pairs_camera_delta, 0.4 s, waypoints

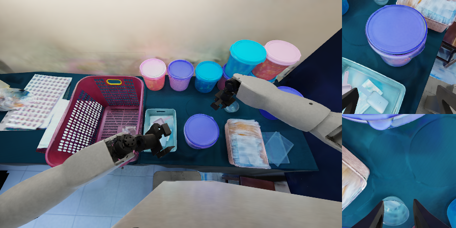R 316 -53 776, 2 48 88, -64 -67 38, 34. L -14 113 560, 68 2 73, 41 81 -41, 90. Base. Head 0 63. Camera 893, 0 -44 -90

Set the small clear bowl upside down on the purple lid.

R: position x=+142 y=-50 z=+32 rotation rx=+0.3 ry=-3.1 rz=-5.7 grip=+1 | L: position x=+0 y=+0 z=+0 rotation rx=+0.0 ry=-0.1 rz=+0.0 grip=+1 | base forward=+0 left=+0 turn_left=+0.0
